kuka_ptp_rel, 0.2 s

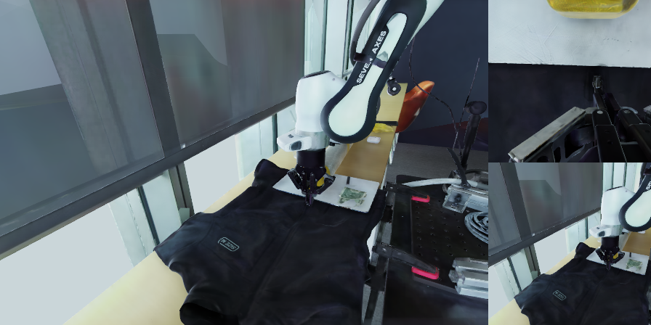R joints -5 33 5 -126 -8 160 -85, 543 7 46, 0 0 -100, -100 -2 0, 8. Camera 341 578 444, 54 -73 -41, -82 -56 -9

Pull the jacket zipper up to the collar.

PTP_REL {A1 -0.14, A2 0.17, A3 0.09, A4 0.20, A5 -0.05, A6 -0.20, A7 -0.06}
GRIP(0.3)
